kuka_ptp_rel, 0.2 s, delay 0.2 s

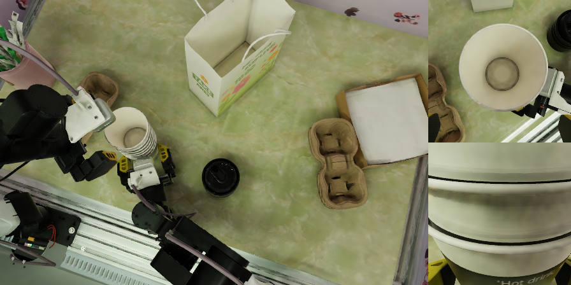R joints 74 126 41 76 39 4, 231 106 56, 82 56 -12, 56 -83 1, 72. L joints -38 64 74 -69 0 0, 207 148 247, 41 -31 -85, -61 -79 0, 92. Camera 116 -116 888, 22 8 -97, 31 -95 -1

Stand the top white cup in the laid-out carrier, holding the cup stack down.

R: GRIP(70.9)
L: PTP_REL {A1 -0.45, A2 0.94, A3 -2.37, A4 3.85, A5 -0.39, A6 -0.35}
L: GRIP(92.6)
